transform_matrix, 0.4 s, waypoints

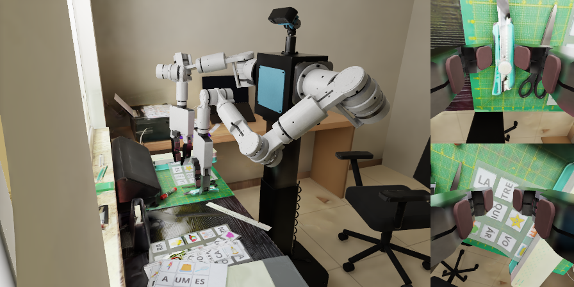R 431 -251 92, 7 3 -100, 34 -94 0, 44. L 387 -55 17, 3 -5 -100, -2 -100 5, 25. Camera 752 1148 711, -32 -88 -34, -94 34 0
right matrix: 0.938 0.341 0.065 0.431 0.340 -0.940 0.027 -0.251 0.071 -0.003 -0.997 0.092; gripper: 0.044
left matrix: 0.999 -0.015 0.032 0.387 -0.014 -0.999 -0.052 -0.055 0.033 0.052 -0.998 0.017; gripper: 0.025

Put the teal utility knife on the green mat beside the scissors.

right matrix: 0.938 0.340 0.065 0.431 0.339 -0.940 0.027 -0.251 0.070 -0.003 -0.998 0.092
left gripper: 0.045
